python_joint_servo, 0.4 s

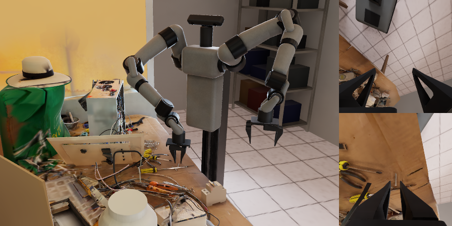R joints -60 16 -89 -94 -55 -35 -58, 342 64 27, 4 2 -100, -49 87 0, 21. L joints -31 129 -51 -135 -55 -43 -19, 239 392 170, 0 0 -100, -37 93 0, 89. Torso joints 651. Base. Camera 1389 788 713, -76 -56 -34, -59 80 0
right.servo_j([-1.053, 0.281, -1.557, -1.645, -0.960, -0.619, -1.019])
right.gripper.move(0.021)
left.servo_j([-0.538, 2.246, -0.885, -2.355, -0.968, -0.754, -0.338])
left.gripper.move(0.089)
torso.move(0.651)
base.move(0.000, 0.000, 0.000)

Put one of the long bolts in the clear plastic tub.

right.servo_j([-1.033, 0.262, -1.553, -1.611, -0.972, -0.625, -1.012])
right.gripper.move(0.022)
